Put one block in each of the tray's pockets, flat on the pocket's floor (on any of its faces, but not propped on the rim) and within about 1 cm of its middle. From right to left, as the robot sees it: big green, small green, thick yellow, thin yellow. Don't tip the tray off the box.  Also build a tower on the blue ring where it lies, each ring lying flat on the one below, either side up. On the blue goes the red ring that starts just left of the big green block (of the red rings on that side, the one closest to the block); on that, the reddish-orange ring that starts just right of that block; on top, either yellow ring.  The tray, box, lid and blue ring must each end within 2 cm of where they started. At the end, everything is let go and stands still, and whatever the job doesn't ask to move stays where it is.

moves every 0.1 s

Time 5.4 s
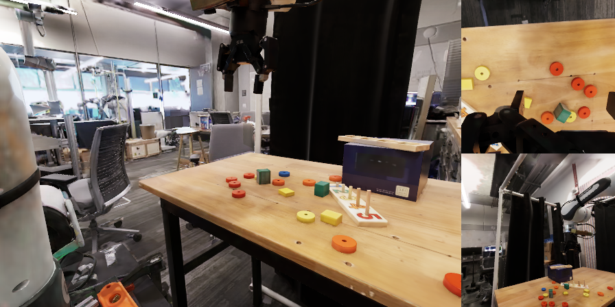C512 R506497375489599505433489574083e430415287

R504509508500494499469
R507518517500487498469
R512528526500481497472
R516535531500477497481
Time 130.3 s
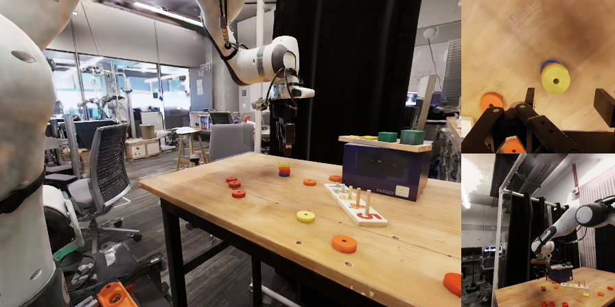C512 R544539434501600501499499600062e471438345

R497464494
R498483493
R498495493
R499498494
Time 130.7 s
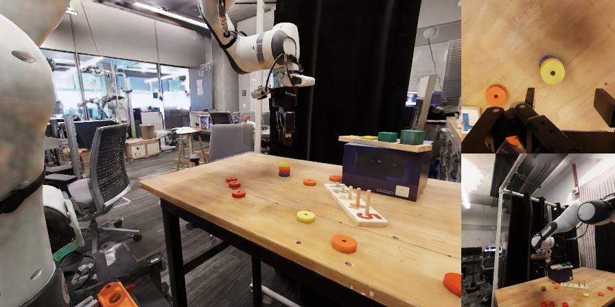C512 R544533433501600501499499600062e470435343

R499498494
R500498495
R501497497
R502497498
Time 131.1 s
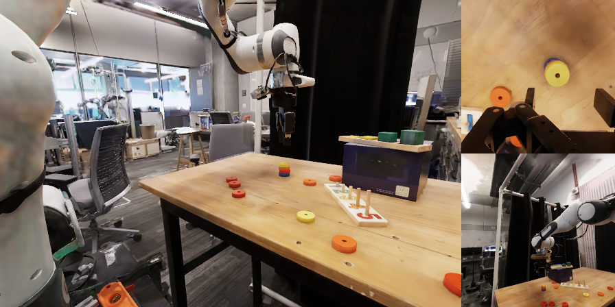C512 R544533432500600499499501600062e470435343

R501497500
R501498500
hold
hold
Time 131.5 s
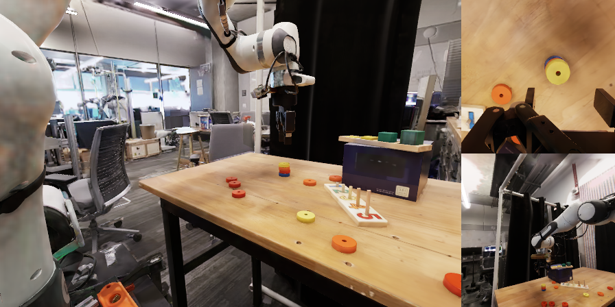C512 R544532432501600499499501600062e470435343

hold
hold
hold
hold
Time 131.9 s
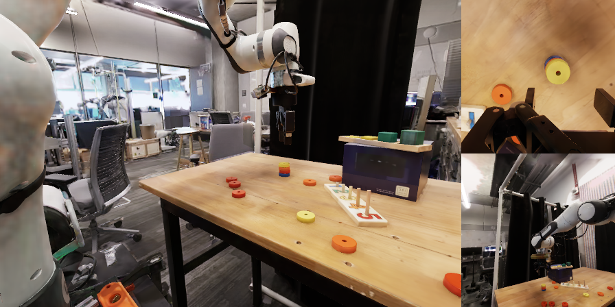C512 R544532432501600499499501600062e470435343

hold
hold
hold
hold
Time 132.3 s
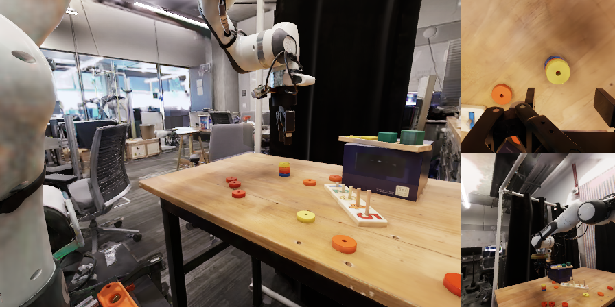C512 R544532432501600499499501600062e470435343

hold
hold
hold
hold
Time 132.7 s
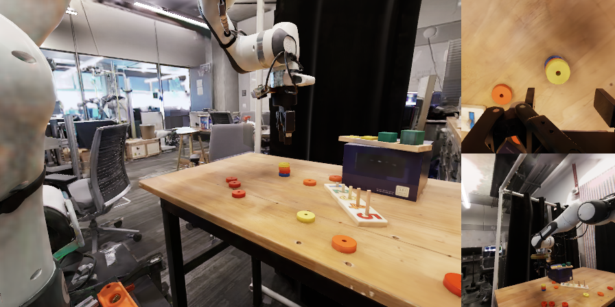C512 R544532432501600499499501600062e470435343

done
